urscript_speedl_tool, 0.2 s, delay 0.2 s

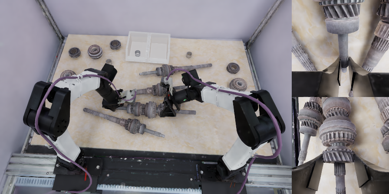R 81 782 342, -85 52 -6, 19 40 90, 67. L -151 814 364, 37 92 -12, -11 -9 -99, 17. Camera 840, 0 89 46, 100 0 0

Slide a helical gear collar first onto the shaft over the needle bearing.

speedl(in_tool([0.013, 0.009, 0.018, 0.13, 0.28, -0.08]), a=5) # right
rq_move(115) # right
speedl(in_tool([0.000, 0.000, 0.000, 0.00, 0.00, 0.00]), a=5) # left
rq_move(255) # left
